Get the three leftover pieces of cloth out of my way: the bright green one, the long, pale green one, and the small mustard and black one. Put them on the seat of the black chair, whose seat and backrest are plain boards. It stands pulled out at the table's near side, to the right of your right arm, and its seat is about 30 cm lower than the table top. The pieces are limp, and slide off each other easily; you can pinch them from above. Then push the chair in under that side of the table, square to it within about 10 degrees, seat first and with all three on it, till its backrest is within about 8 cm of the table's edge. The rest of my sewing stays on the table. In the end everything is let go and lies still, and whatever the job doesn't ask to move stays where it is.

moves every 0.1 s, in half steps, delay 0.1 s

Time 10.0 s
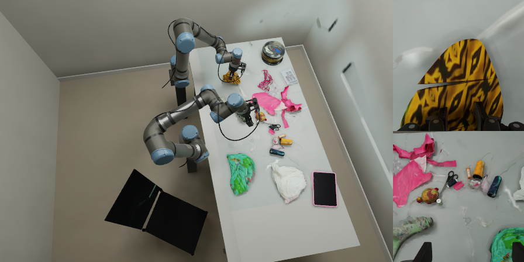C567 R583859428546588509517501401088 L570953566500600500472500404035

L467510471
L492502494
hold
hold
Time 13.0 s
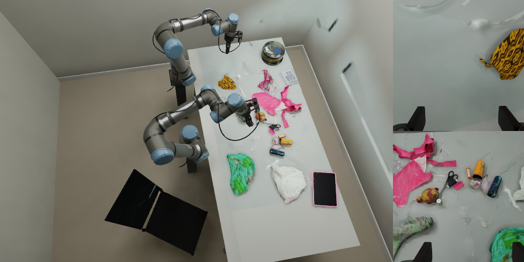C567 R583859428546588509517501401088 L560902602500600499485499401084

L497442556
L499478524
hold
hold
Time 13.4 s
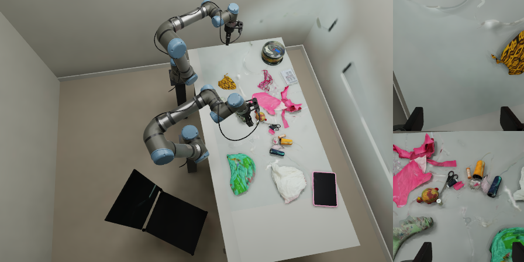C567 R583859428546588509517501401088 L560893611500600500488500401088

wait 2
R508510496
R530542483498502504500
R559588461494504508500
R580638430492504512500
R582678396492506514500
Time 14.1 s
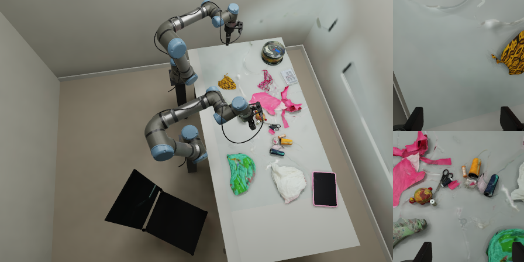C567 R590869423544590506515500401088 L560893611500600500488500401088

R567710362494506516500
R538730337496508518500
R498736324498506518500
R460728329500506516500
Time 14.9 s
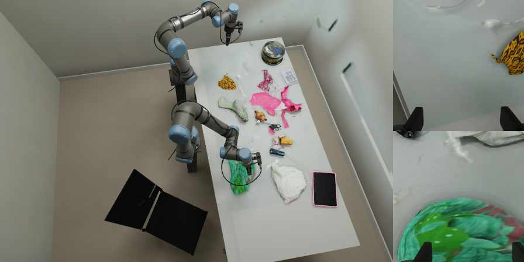C567 R588943370527596501507499400088 L560893611500600500488500401088

R474534479
R494508496
hold
hold
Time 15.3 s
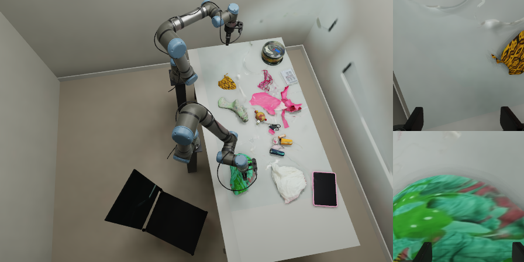C567 R583950366526597502507500400088 L560893611500600500488500401088

hold
R498504500500500500460
R498506502500500500460
R498506502500500500460
R498506502500502500473
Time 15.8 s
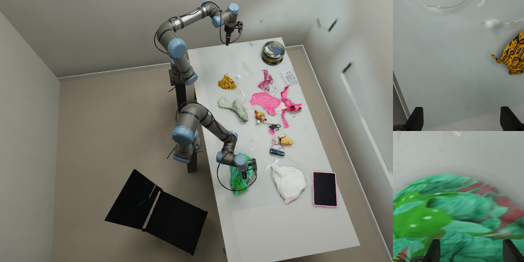C567 R583951366526597502507500400064 L560893611500600500488500401088

R498506502500502500487
R498506502
R500504500
R498506500
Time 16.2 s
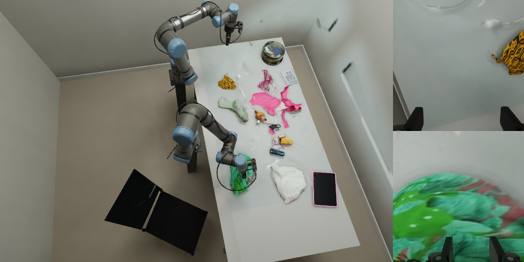C567 R583951366526597502506500400044 L560893611500600500488500401088

R498506502
R498506502
R498506502
R498506500
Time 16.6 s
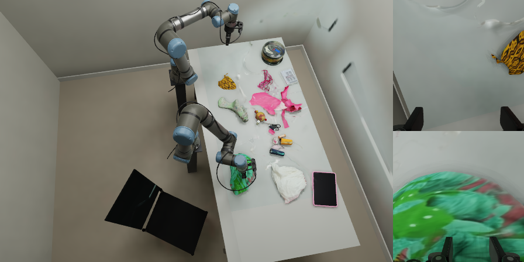C567 R583952366526597502506500400044 L560893611500600500488500401088

R498506502
R500504500
R498506502
R498506500
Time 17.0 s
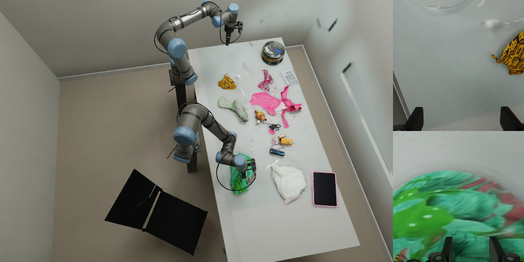C567 R582953367526597502506500400044 L560893611500600500488500401088

R498506502
R498506502
R498506502
R498506500
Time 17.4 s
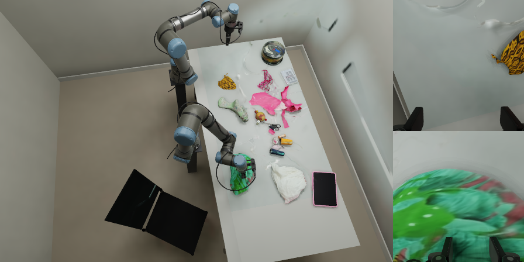C567 R582954367526597502506500400044 L560893611500600500488500401088

R500506500
R500506500
R500506500
R498506500
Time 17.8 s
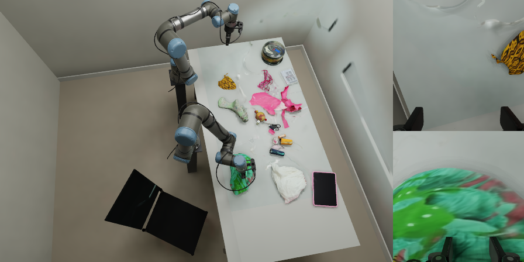C567 R582955367526597502506500400044 L560893611500600500488500401088

R498506500
R498506500
R500506500
R500506500
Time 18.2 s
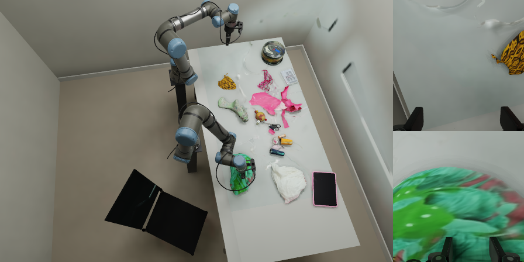C567 R582956367526597502506500400044 L560893611500600500488500401088

R500506500
R498506500
R498508500
R498508502
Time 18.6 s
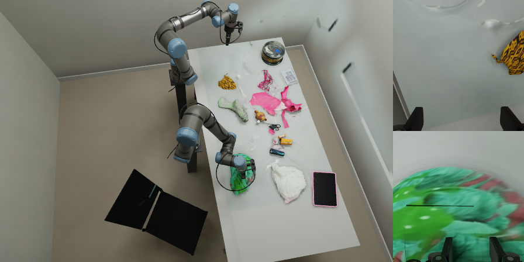C567 R582956367526597502506500400044 L560893611500600500488500401088

R498508502
R498508502
R500500500
R500500500
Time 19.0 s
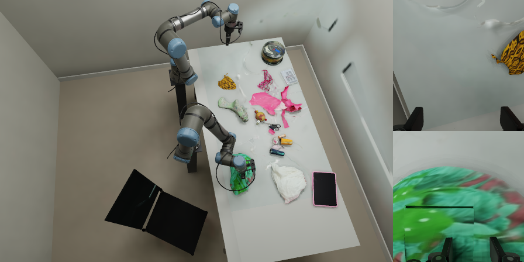C567 R582957367526597502506500400044 L560893611500600500488500401088

R500498500
hold
hold
R502502500
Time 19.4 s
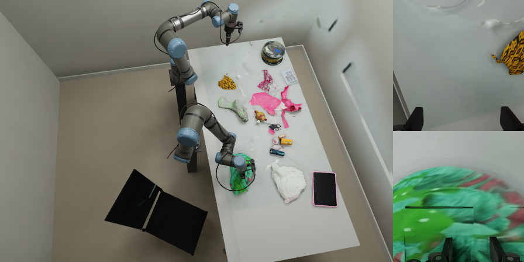C567 R582957367526597502506500400044 L560893611500600500488500401088

R502502500500500498460
R502502500500500498460
R498502500500500500460
R496504500500500502472
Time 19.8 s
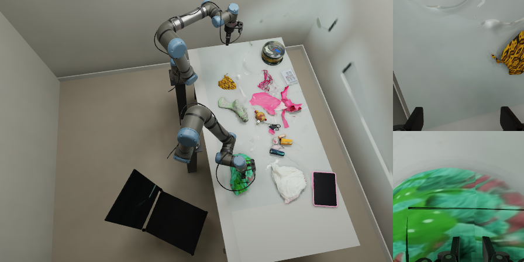C567 R583957367527596502506500400024 L560893611500600500488500401088

R496502500500500502481
R498502500500500500482
R498502500500500500482
hold
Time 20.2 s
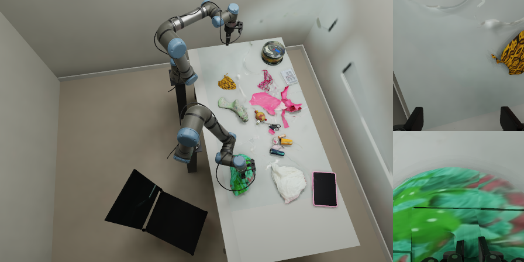C567 R583957367526596502506500400019 L560893611500600500488500401088

hold
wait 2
R498490500
R498480500
R498458500
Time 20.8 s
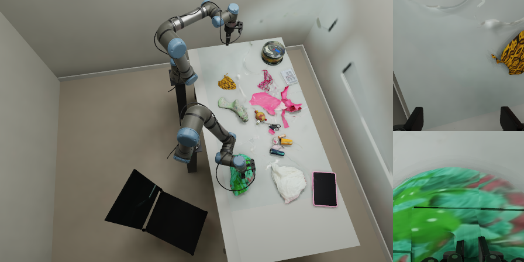C567 R582957367526597502506500400018 L560893611500600500488500401088

R500442498
R494408492500500500483
R486384486500500500485
R473372475500512498486
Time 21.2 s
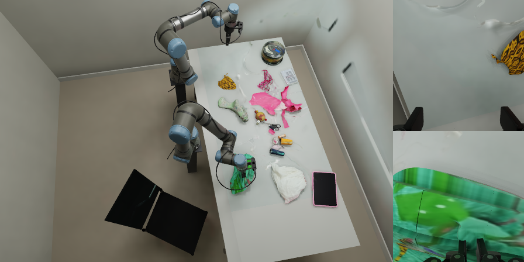C567 R581945366525597502506500400014 L560893611500600500488500401088

R461378469500526498486
R451386461500534498486
R445388457498534500490
R441390453498532500490
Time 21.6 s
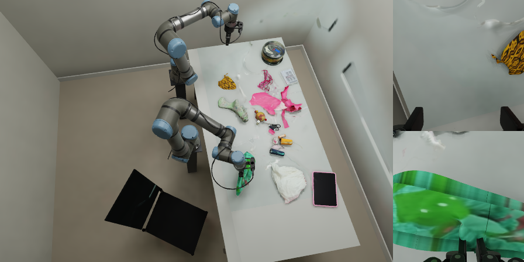C567 R573923360526597498491501400014 L560893611500600500488500401088

R439390453500532500490
R463430471500518498490
R486470488500508498490
hold
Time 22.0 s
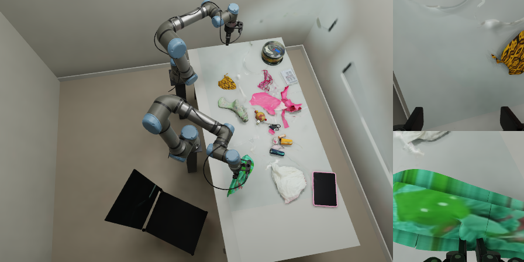C567 R564907353525597494475500403014 L560893611500600500488500401088

hold
hold
hold
R494498490500506500490
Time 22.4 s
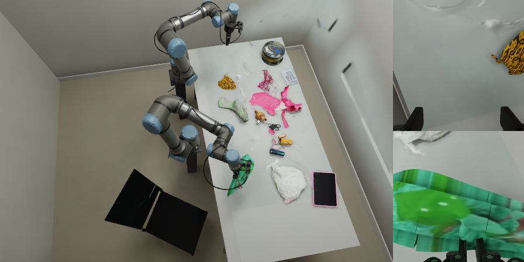C567 R564907354525597494475500403013 L560893611500600500488500401088

R477498457500520500490
R450498415500542500490
R417500374500564502490
R384500347500582502490
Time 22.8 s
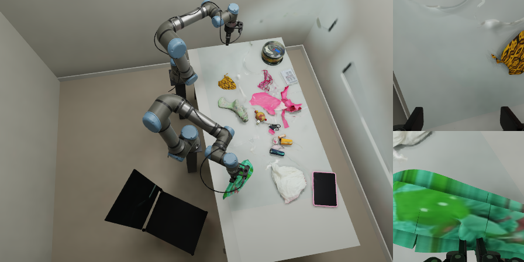C567 R558907344524597490459500409013 L560893611500600500488500401088

R350502334500592502490
R320504336500598500490
R300506349500600500490
R287506369500598500490
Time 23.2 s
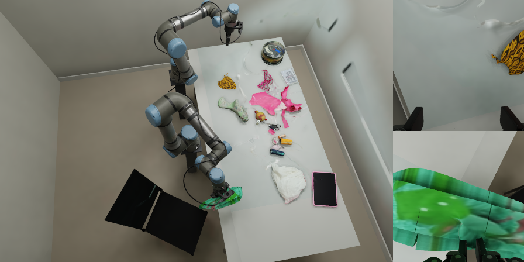C567 R530907314513597479415500447013 L560893611500600500488500401088

R290506395498590500490
R310506423498576500490
R349504450498560500490
R403502474500538500490
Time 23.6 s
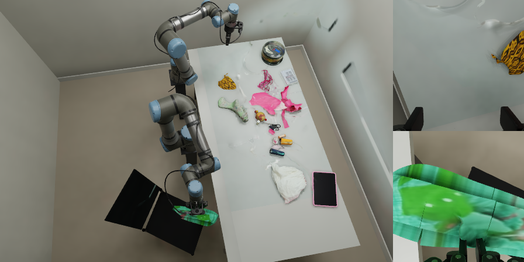C567 R493909296500597474400500500013 L560893611500600500488500401088

R456502489500516500490
R490500498
hold
hold
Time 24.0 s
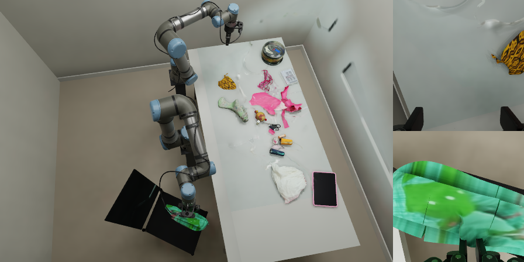C567 R484909294497597475401500511013 L560893611500600500488500401088

hold
hold
hold
hold
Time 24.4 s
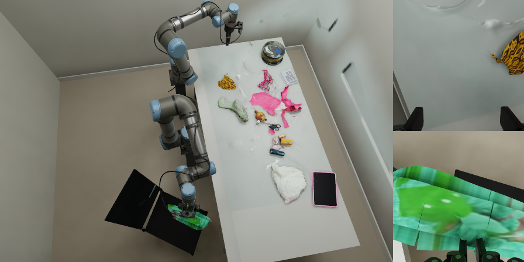C567 R484909294497597475401500511013 L560893611500600500488500401088

R500508494
R502534484500504500490
R503572468500506500490
R501612458500510500490
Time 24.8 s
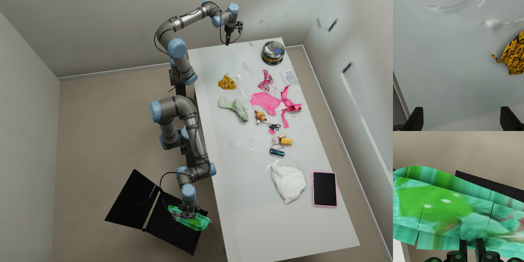C567 R485912292497597474401500512013 L560893611500600500488500401088

R499644454500512500490
R495670458500514500490
R491690468502516500490
R484700482502518500490
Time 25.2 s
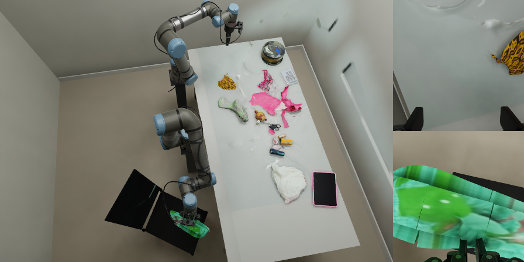C567 R485938283495596474402501520012 L560893611500600500488500401088

R478702499502518502490
R474696517500518502490
R471684533500516500490
R469666545502516500490
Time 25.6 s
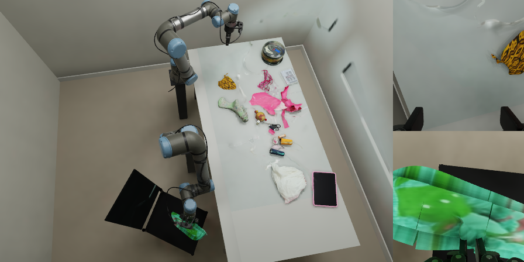C567 R482974283492596475405500531012 L560893611500600500488500401088

R469642551502514500490
R473614549502512500490
R479584542500508500490
R485552528
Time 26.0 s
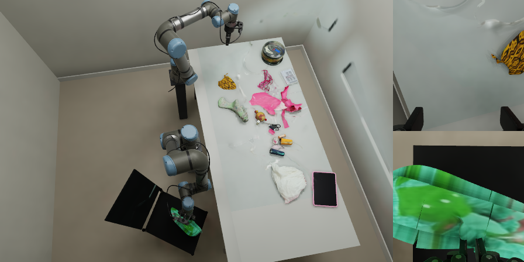C567 R477999291490597476408500539012 L560893611500600500488500401088

R492524516
R496506506
R498502504
hold
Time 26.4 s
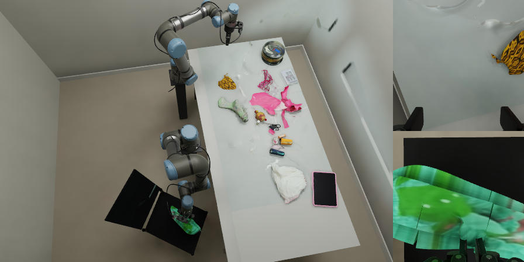C567 R475999294490597476408500540012 L560893611500600500488500401088

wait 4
R500514500
R500524500
R500532500
R500532498
R500534498
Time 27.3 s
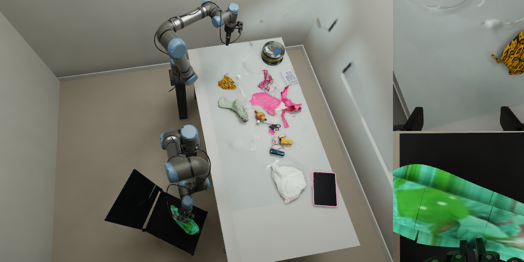C567 R475999294490597476408500540012 L560893611500600500488500401088

R500524498
R500510500500502500532
R500500498500502500532
R500496498500500500532
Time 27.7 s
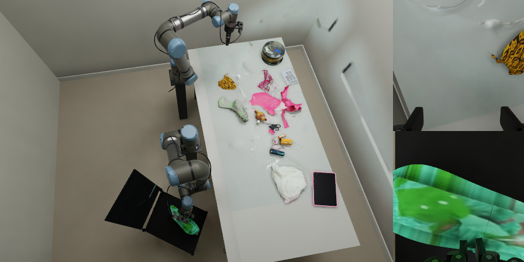C567 R475999294490597477408500540017 L560893611500600500488500401088

R502492498500500500522
R502468498500500500510
R502448500
R508416504
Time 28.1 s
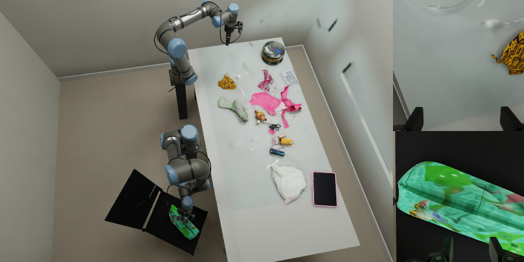C567 R475999294490597477409500540044 L560893611500600500488500401088

R512398510
R526388521
R531392529500502498500
R543400541502502498540
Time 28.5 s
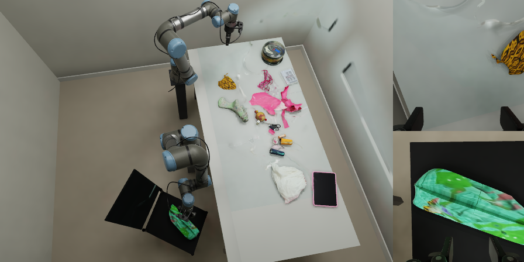C567 R478990297490597477409500540044 L560893611500600500488500401088

R547404545504502496540
R553408549504502498540
R553408549504502498530
R553408551502502498519
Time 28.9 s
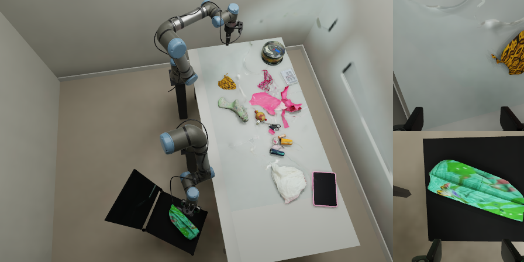C567 R486973305491597479409500542075 L560893611500600500488500401088

R553408551502502496507
R553410551502504496500
R553410551
R553410551504502498500
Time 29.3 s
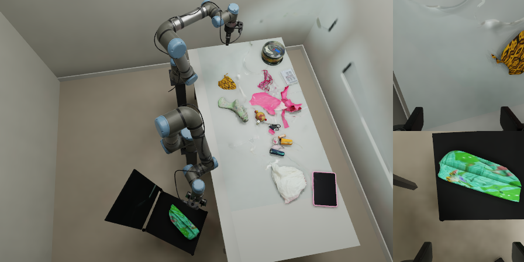C567 R496956315492598481410501543087 L560893611500600500488500401088

R553408551
R533442531
R516474512
hold
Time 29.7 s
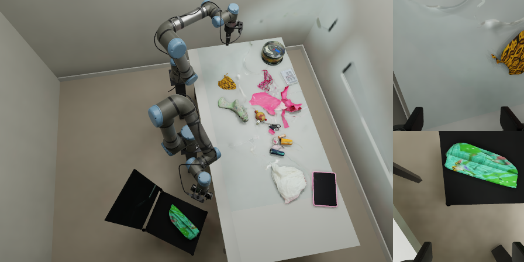C567 R504943322493598483410501544087 L560893611500600500488500401088

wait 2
R506498500
R526498503502498498500
R554498507502492498500
R584500514502488498500
R609500523502482498500
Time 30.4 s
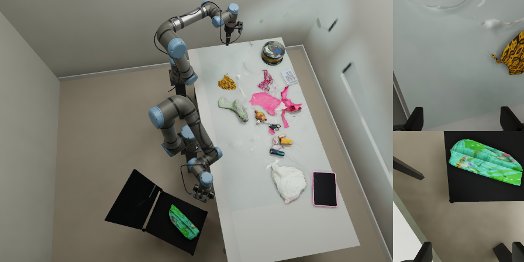C567 R510943323494598483409501541087 L560893611500600500488500401088

R633498535502478496500
R653498554504474496500
R668498574504472496500
R678498594504470496500
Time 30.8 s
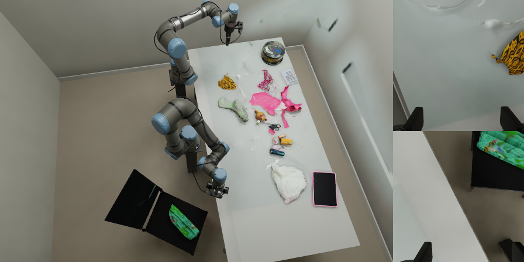C567 R534943331498599485404502528087 L560893611500600500488500401088

R681498618504466496500
R679498642506464498500
R674498668506464500500
R661498692506464500500
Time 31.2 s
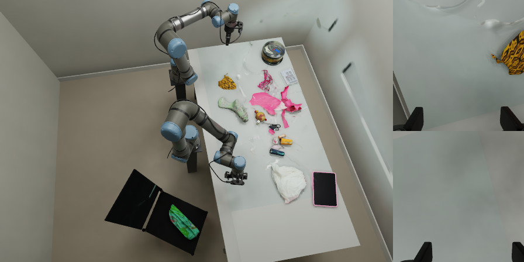C567 R567942353503599488400503506087 L560893611500600500488500401088

R643498713506462500500
R619498731508460500500
R594500742508460502500
R568500752506462502500
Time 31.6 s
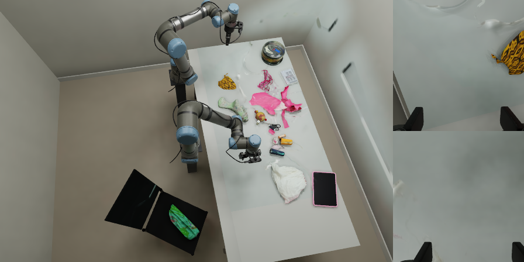C567 R593942393505600493402503482087 L560893611500600500488500401088

R542500753506464502500
R516498748504464504500
R492498738504466504500
R471500725504466504500
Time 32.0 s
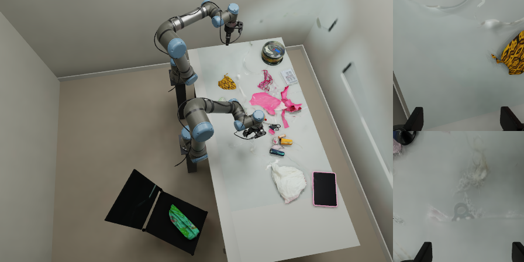C567 R600942439504600497409502459087 L560893611500600500488500401088

R453500705504470504500
R446500683502472504500
R440498659502476504500
R441500633502480504500
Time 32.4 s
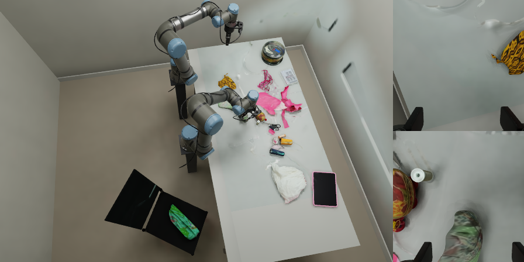C567 R592942476502600499418501443087 L560893611500600500488500401088

R445500605502484504500
R458500575500488502500
R473500545500492500500
R490500520
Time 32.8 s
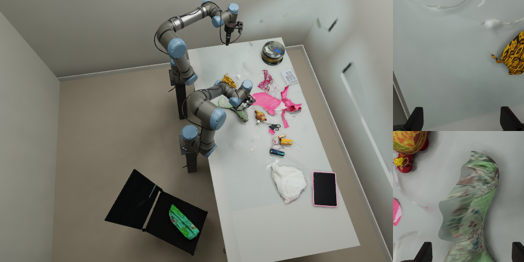C567 R582942494500600500424500435087 L560893611500600500488500401088

R498500504
hold
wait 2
R498512504
R496522508500498500500
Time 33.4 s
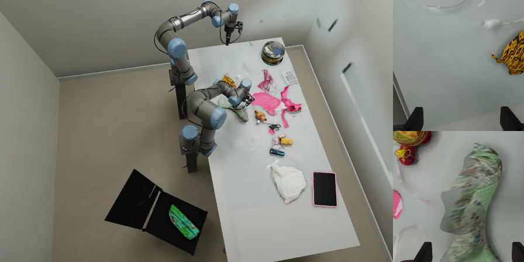C567 R582942496500600500425500434087 L560893611500600500488500401088

R496530512
R496530512500496500500
R496532512500494500500
R496528510
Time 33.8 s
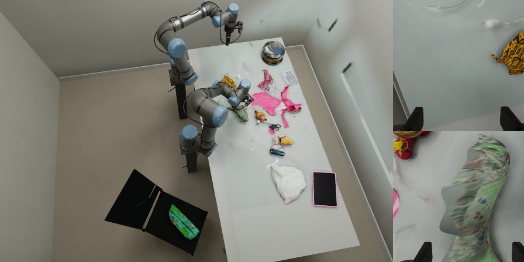C567 R581947497500600500426501433087 L560893611500600500488500401088

R498530506
R498530502
R498534500
R498532500
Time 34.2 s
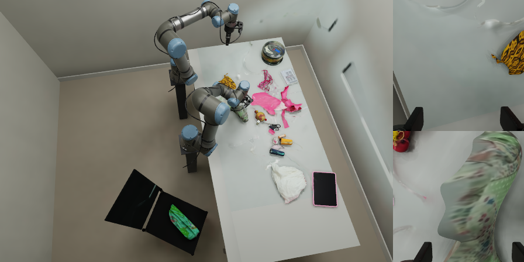C567 R581953498500600500427501431087 L560893611500600500488500401088

R500534500
R500530500
R498520500500500502460
R498508500500500500460
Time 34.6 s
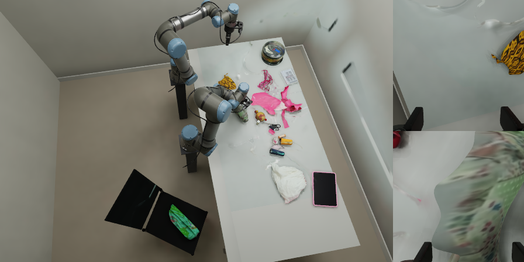C567 R581958498500600500427500431087 L560893611500600500488500401088

R498502502500500500460
R500500502500500500460
R500500500500500500460
R500500500500500500460
